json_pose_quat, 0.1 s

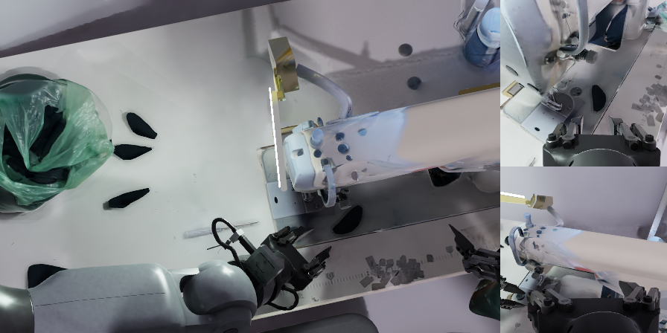R 301 -333 236, 79 21 -58, 27 -96 2, 89. L 350 -136 42, 35 -62 -70, -87 -49 0, 41. Camera 92 32 1321, 30 -7 -95, -22 -98 0
{"right": {"position": [0.301, -0.333, 0.236], "rotation": [0.051, -0.880, -0.126, -0.455], "gripper": 0.089}, "left": {"position": [0.350, -0.136, 0.042], "rotation": [0.193, 0.796, -0.467, 0.332], "gripper": 0.041}}

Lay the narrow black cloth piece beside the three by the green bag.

{"left": {"position": [0.355, -0.154, 0.037], "rotation": [0.191, 0.803, -0.447, 0.344], "gripper": 0.042}}
